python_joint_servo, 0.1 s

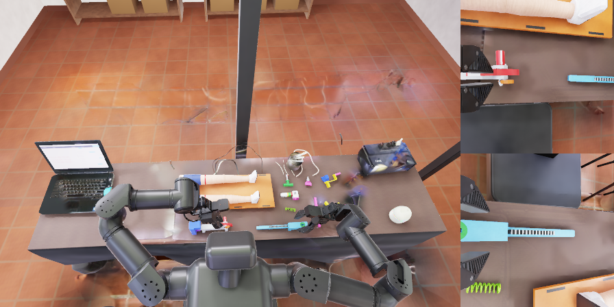R joints -109 -110 127 -118 -18 3 71, 283 -365 61, -1 47 -88, 100 0 -1, 54. L joints -110 45 -104 -132 91 62 -6, 287 37 125, 0 -31 -95, -100 0 1, 13. Camera -82 -1 1339, 53 -2 -84, -4 -100 0
right.servo_j([-1.908, -1.919, 2.214, -2.054, -0.312, 0.058, 1.243])
right.gripper.move(0.054)
left.servo_j([-1.911, 0.777, -1.809, -2.307, 1.596, 1.089, -0.107])
left.gripper.move(0.013)

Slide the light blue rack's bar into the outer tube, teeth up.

right.gripper.move(0.055)
left.servo_j([-1.918, 0.788, -1.807, -2.313, 1.585, 1.091, -0.124])
left.gripper.move(0.014)
